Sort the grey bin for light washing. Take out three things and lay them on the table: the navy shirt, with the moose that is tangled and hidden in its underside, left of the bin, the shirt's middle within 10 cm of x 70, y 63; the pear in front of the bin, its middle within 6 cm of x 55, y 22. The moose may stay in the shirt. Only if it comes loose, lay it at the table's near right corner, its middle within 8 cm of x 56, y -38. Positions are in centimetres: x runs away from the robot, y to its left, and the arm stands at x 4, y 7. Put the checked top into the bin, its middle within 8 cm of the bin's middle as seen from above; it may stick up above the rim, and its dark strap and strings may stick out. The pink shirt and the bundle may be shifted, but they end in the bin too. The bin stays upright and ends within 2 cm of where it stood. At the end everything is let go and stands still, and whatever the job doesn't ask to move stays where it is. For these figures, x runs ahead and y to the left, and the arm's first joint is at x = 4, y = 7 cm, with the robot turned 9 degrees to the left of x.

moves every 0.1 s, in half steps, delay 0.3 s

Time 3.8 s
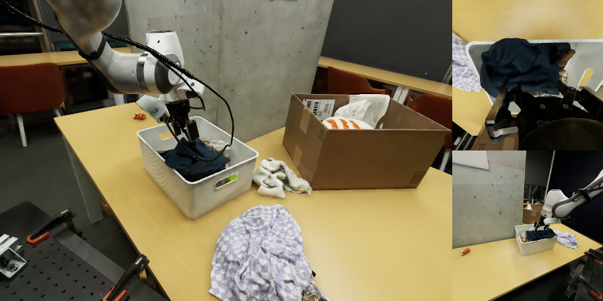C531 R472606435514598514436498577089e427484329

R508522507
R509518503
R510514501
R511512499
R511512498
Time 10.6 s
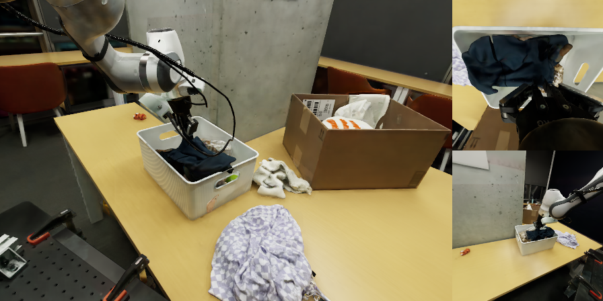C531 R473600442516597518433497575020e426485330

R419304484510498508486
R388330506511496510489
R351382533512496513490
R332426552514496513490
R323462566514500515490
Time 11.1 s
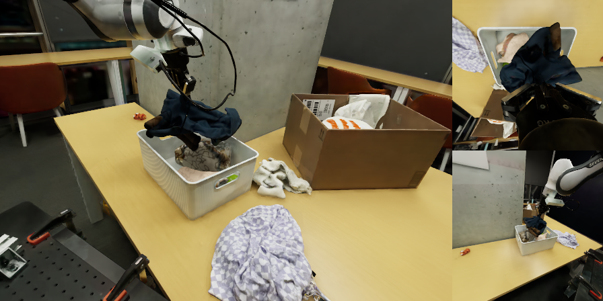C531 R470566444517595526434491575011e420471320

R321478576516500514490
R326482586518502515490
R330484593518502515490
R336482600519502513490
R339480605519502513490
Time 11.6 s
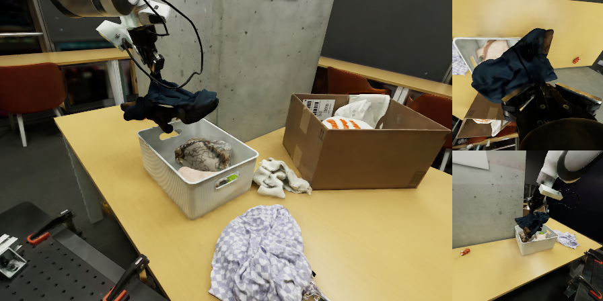C531 R443556456511593534432482571010e413468321

R342478608519502511490
R344478609519502511490
R348484610520502509490
R351490611520502509490
R370530599516502508490
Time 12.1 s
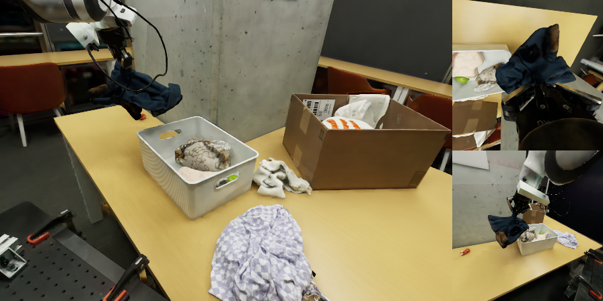C531 R413557474504590544433470568010e406474330

R387566588512504508490
R426608566506504506490
R458632547503504503490
R482640534
R491638526501506503490
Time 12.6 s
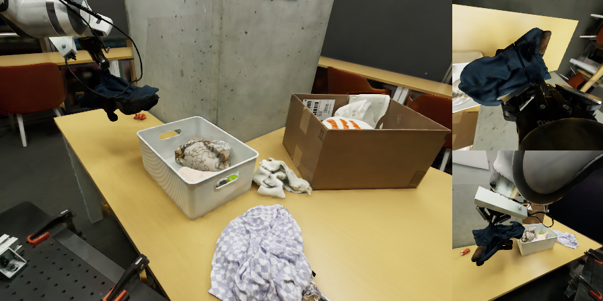C531 R388566489500587550433463564010e398487341

R492612523501506503490
R488588521501506504490
R488556521503506503490
R488536521503506503490
R488522521503506503490
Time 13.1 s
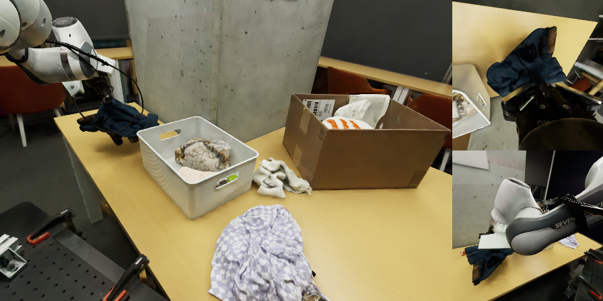C531 R385599491500588548433465565010e396505350

R488516521503506503490
R489498519503506503490
R490488516503506503490
R494480513503506503490
R495476509503506503490
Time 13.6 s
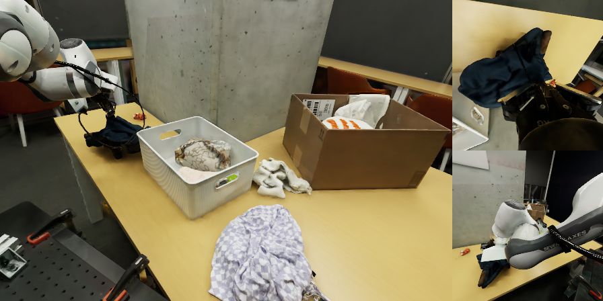C531 R385612493501588547433466566010e395516353

R495476507503506503490
R495476507503506503490
R494480504
R496484501
R496490499
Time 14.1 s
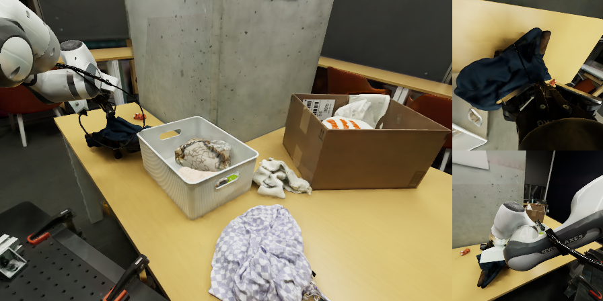C531 R384612494501588548433465566010e394518353

R499492497
R499492496
R499492496
R499494496
R500498494
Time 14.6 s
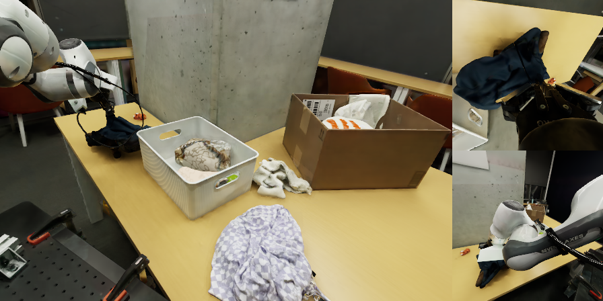C531 R384611495501587549435463567010e394518353

R500500494
R500502494
R500502494
R501502496
hold
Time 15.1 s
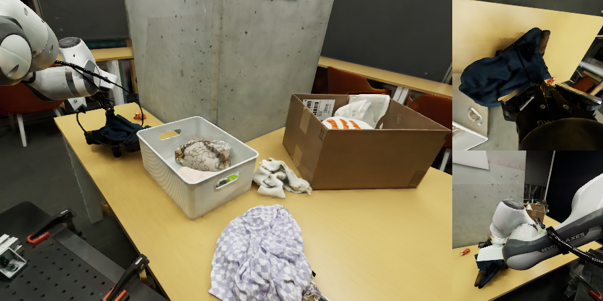C531 R383610495501587549435463566010e394517353

hold
hold
hold
hold
hold
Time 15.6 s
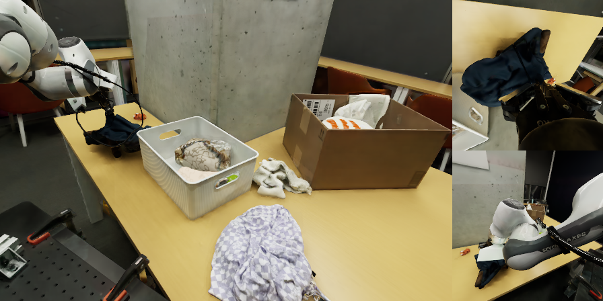C531 R383610494501587549435464567010e394517353

R500500500499500502540
R500500500499500502540
R500500500499500502540
R500500500499500502540
R498502499499500502540
R498502499499498502533
R496502499499498502525
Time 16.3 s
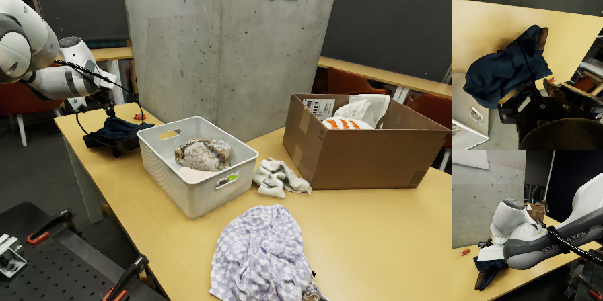C531 R384610494501587549435464567033e394517353

R496502501499498502516
R496502499498498499508
hold
hold
hold
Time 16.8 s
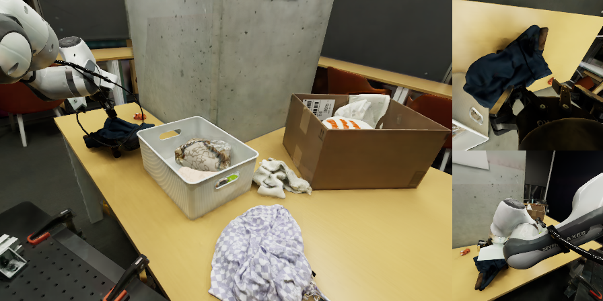C531 R384609494500587549435463567070e394516353

hold
hold
hold
hold
hold
hold
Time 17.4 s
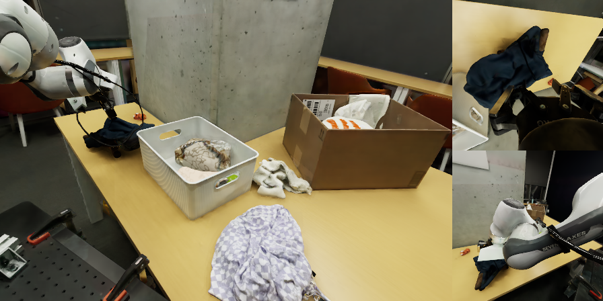C531 R384610494500588548434464566070e394516353

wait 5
R500482494
R501464485
R515428463
R532396437
R577392412495508502500
R618398393488514504500
R652432385485518506500
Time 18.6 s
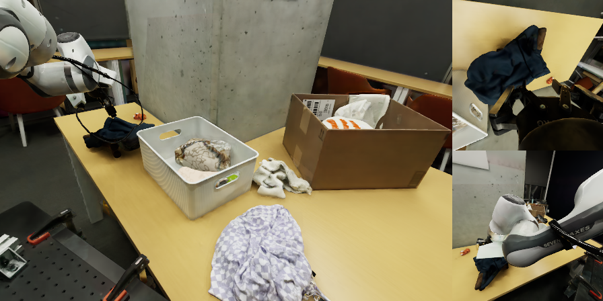C531 R384605494501587549434464566070e395512352

R669464385482518504500
R671490390482516504500
R668502400482516504500
R663504408483516507500
R660502416483518505500
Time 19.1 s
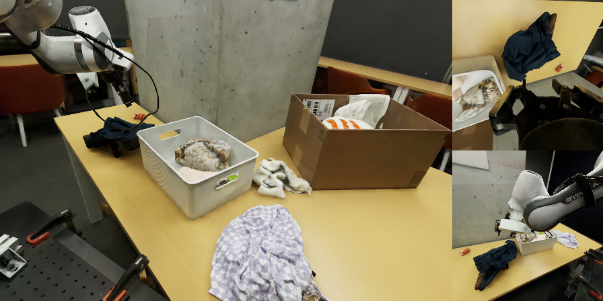C531 R409589482505590543441468574070e405493344

R661498420485518506500
R662498423485518506500
R663500421485516506500
R665502422486518504500
R662508418485520501500
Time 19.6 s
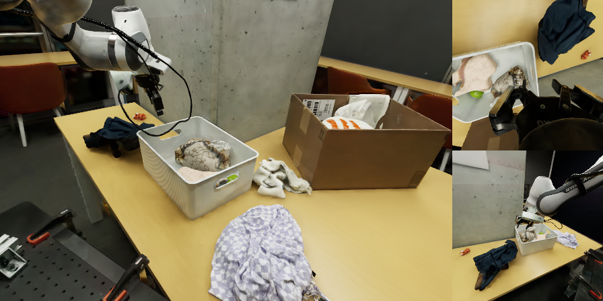C531 R444590467508594532451476584070e417488337

R661514414484524497500
R656524410483526494500
R652532404481526493500
R644536408481526493500
R638540412484526492500
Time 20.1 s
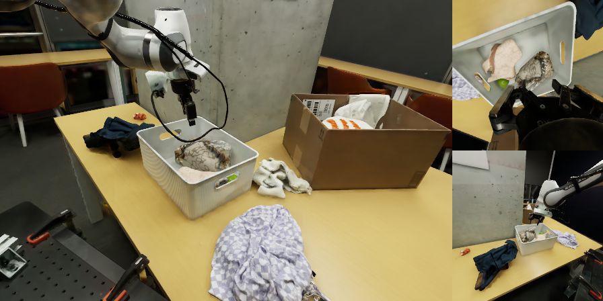C531 R476591450511597520462485591070e426488333

R611536435487522494500
R588530452492520493500
R555522477496514494500
R532514494498510495500
R518510502499506496500
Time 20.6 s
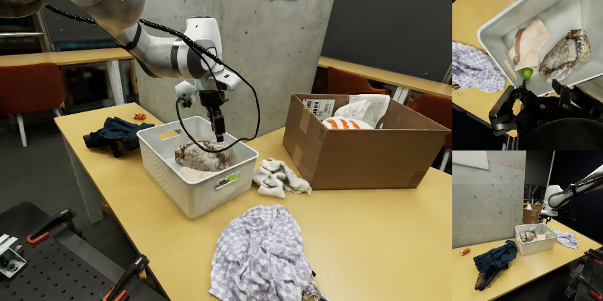C531 R500596432516598507475498597070e431491331

R513508505499506496500
R513508505499506496500
R513508505499506496500
R512508502
R510506501
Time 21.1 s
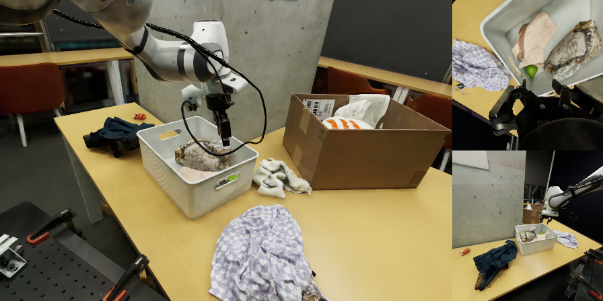C531 R504597430517598505477499597070e433492331

R508504501
R504500501
hold
hold
hold
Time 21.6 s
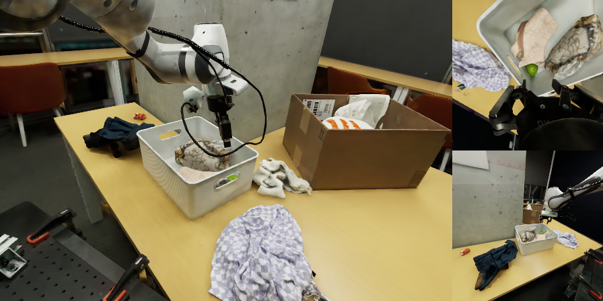C531 R505599430519598504480500598070e433494332

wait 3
R498512499498500495500
R498524499496500488500
R492550504491500476500
R489572509488502466500
R487588512487502459500
R487596512488502456500
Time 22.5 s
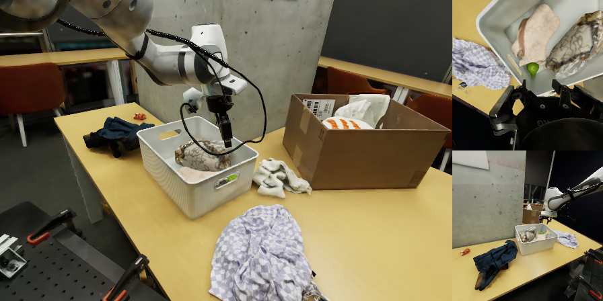C531 R506600430523597502480503598070e432495333

R498596512488500456500
R509594510489500458500
R529600508495498473500
R545606509499498485500
R556600509502498494500
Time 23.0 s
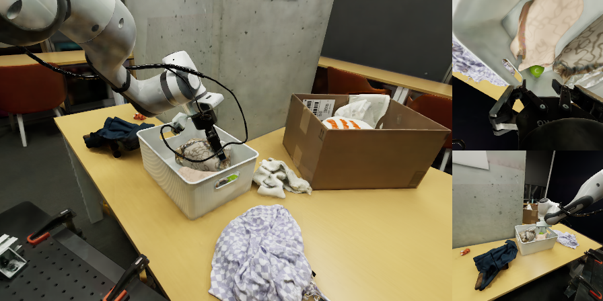C531 R503614430547588491485518597070e423504342

R561592508
R551576511506498500500
R542562513506498500500
R532556511506496502500
R526552509503496503500
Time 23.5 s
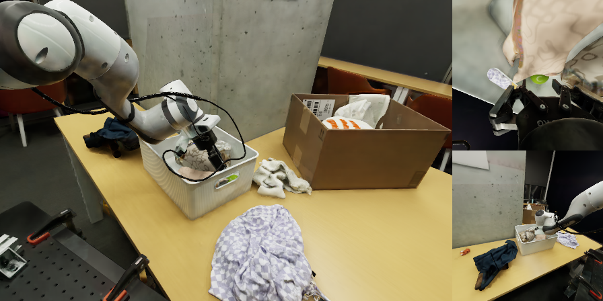C531 R509631429555582487487523596070e422519347

R518540508503496503500
R513530506502496505500
R509520505502496505500
R505516504502496505500
R504514501502498507500
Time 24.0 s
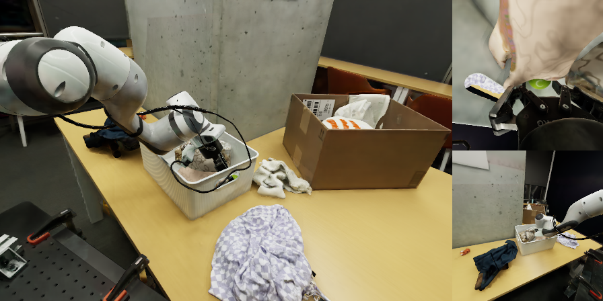C531 R514638430557581488488522597070e425529346

R504514501502498507500
R502514501502498507500
R500514500502498507500
R496512501
R494512500
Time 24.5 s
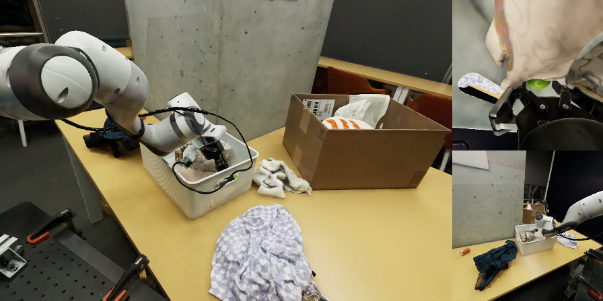C531 R515638431557581489487522597070e426530346

R494510500
R494510500
R494510498
R494510498
R497508497
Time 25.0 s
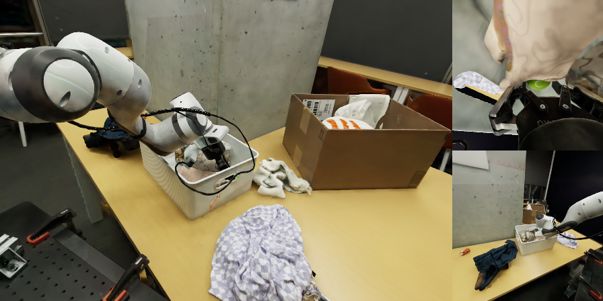C531 R516639431555583490485521597070e427531345

R497508497
R497508497
R497508497
R497508497
R497508497
R497508497
R498508495
R498508495
R498508495500502500460
R498508495500502500460
R498508495500502500460
R497508497500500500460
R497508497500500500460
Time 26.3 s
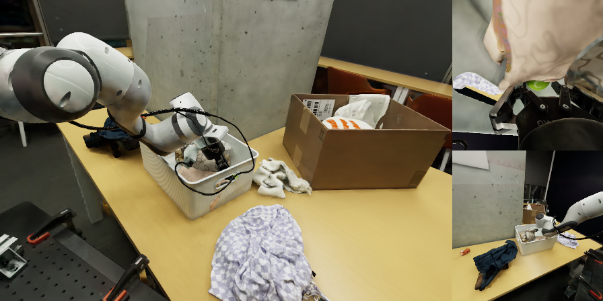C531 R515639431555583490485521597065e427531345

R497508497500500500460
R497508497
R497508497
R497508497
R497508497
R497508497
R497508497
R497508497
R497508497
R497508497
R497490497
R494472498
R492448499
R489426501
R487402500
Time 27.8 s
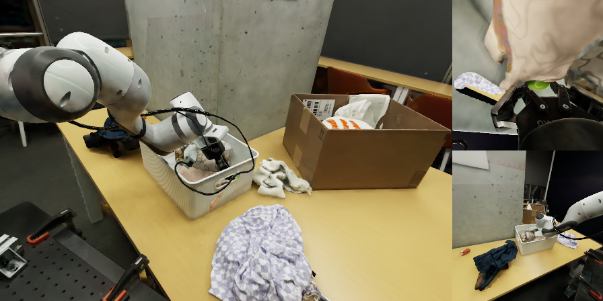C531 R515639431555583490486521597061e427531345

R484384499
R473354499
R463334498494500498460
R449314489494502500460
R440300479491504501460
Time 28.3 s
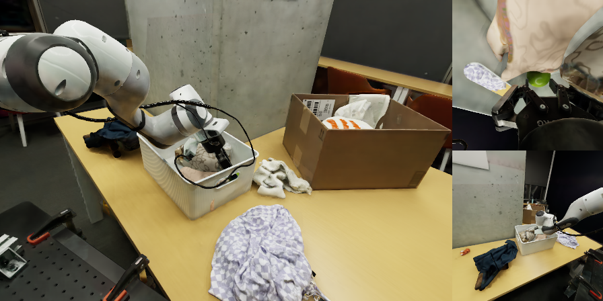C531 R515631434555583492485518597053e426525345

R500500500500500500468
R500500500500500500473
R511538493498500499482
R512526496499500497492
R511496504
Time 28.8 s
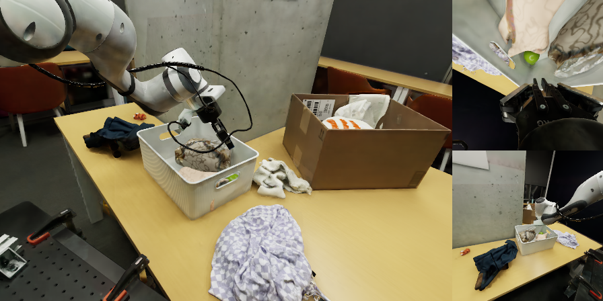C531 R511608439555583495485516597013e422510345

R508474507
R506466506
R505468504
R504474499
R503482492
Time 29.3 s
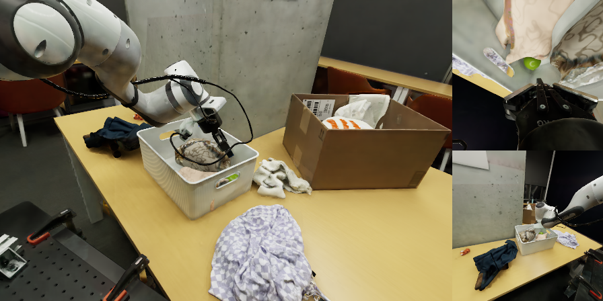C531 R511616438554584495484517597000e424514345

R502486488
R500490487
R499494491
R496496492
R496500494
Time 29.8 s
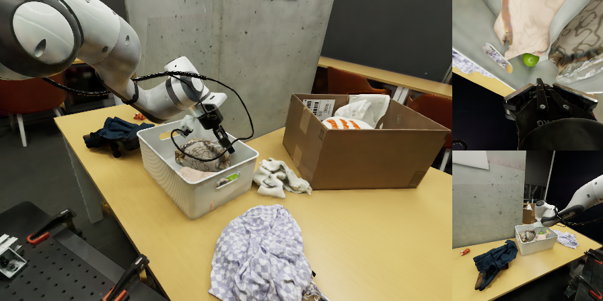C531 R512613439555583495484516597000e424514345

R496500494
R497500497
hold
hold
hold
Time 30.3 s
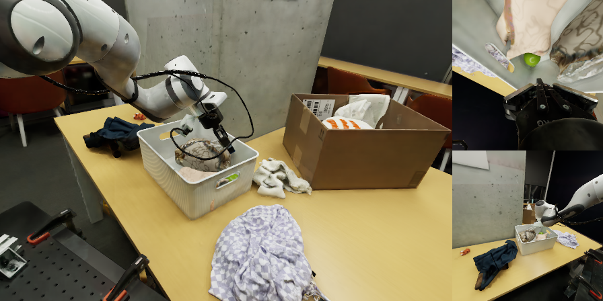C531 R512613438555583494485517597000e423513345

hold
hold
hold
hold
R503518492496498501540
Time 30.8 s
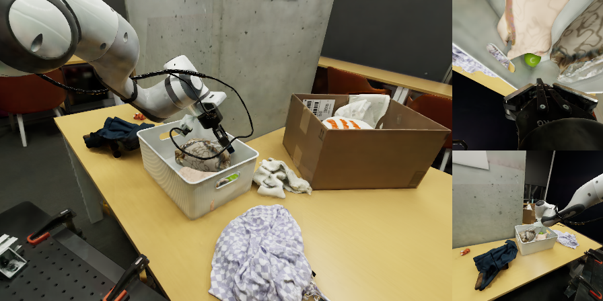C531 R512612438555583494485517597000e423513345

R505534485491496501540
R510554478485492501540
R514570477479490499540
R519582483483490500540
R525588490487490500540
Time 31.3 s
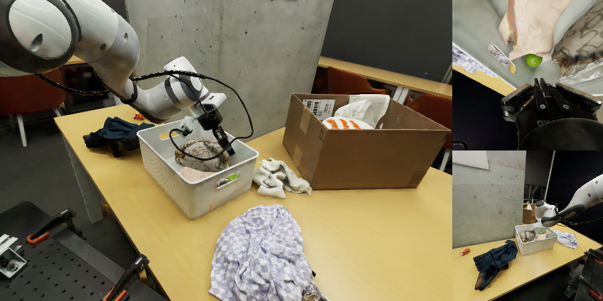C531 R512614436556583492485519597015e423513345

R528590499494492500533
R532590505498494499525
R530580510500494500516
R526570515503494499508
R523560519503494499500
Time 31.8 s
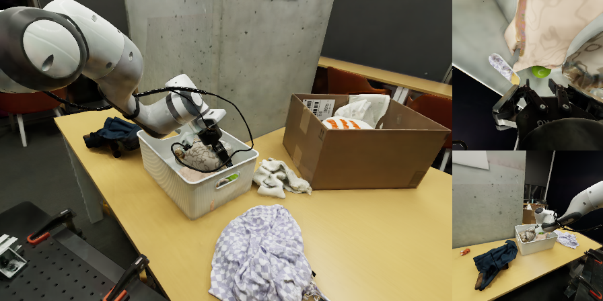C531 R513627430556582486483528594058e424520346

R521552520503494499500
R518550521504494501500
R517550519504494501500
R516540516504494501500
R512532515503494503500
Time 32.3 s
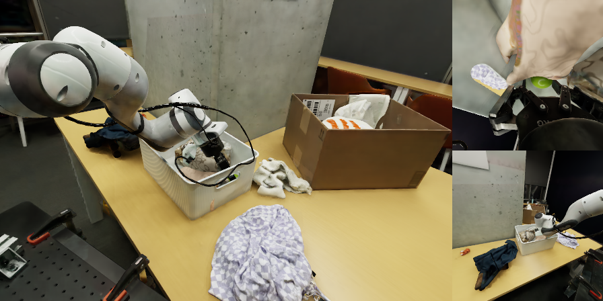C531 R515636429556581485483529594070e426530346

R510526514501494503500
R508522513501494503500
R506522513
R507522511
R505518510
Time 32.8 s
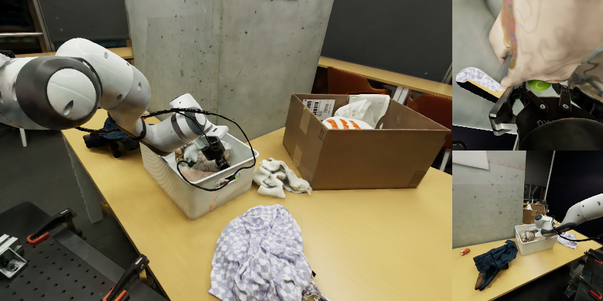C531 R516639430557581486482529594070e427535345

R502514511
R502504511
R502494511
R501490509
R499488508
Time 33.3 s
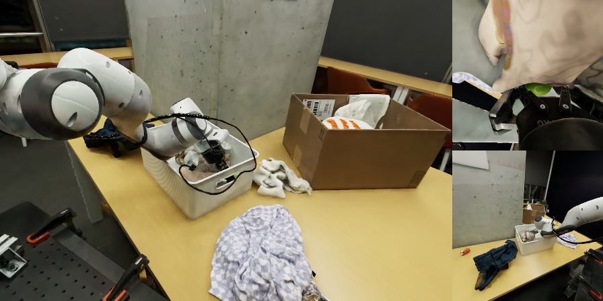C531 R517643430557581487480529593070e427538345

R500488506
R500488506
R498490506
R496492505
R497494503
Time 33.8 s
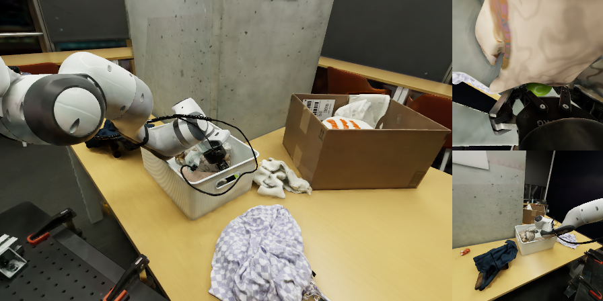C531 R517643431556582487480528594070e428540344

R496496501
R496496501
R496496501
R496496501
R496496501
R496496501
R496498499
R497500497
R498500495
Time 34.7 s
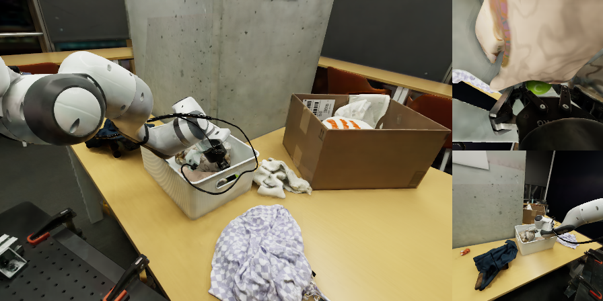C531 R518642432556582488480528594070e428540344

R498500495
R498502495500502500460
R499502496500502500460
R499502496500502500460
R502504494500502500460
R502502494500502500460
